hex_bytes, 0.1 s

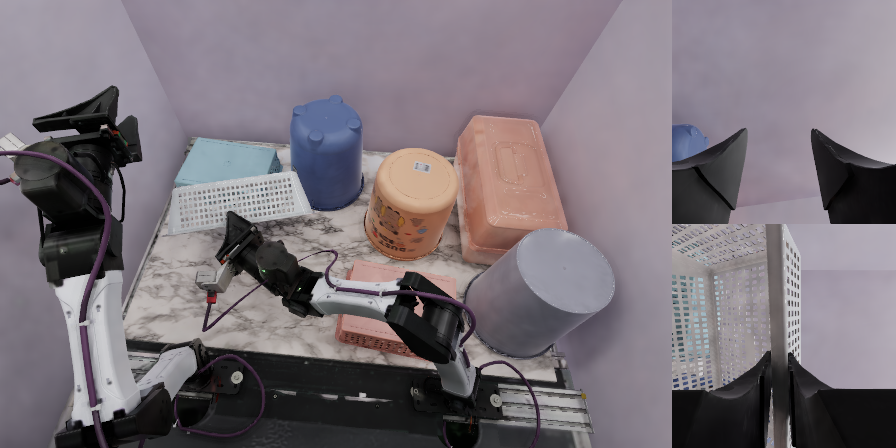R -217 663 433, -79 -3 62, -1 -100 -6, 12. L -346 397 473, -23 -12 97, 2 -99 -12, 61. Camera 939, 2 84 54, 100 -2 0

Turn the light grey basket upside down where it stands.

80A7807F8800800800FFF8008008008008008004F9
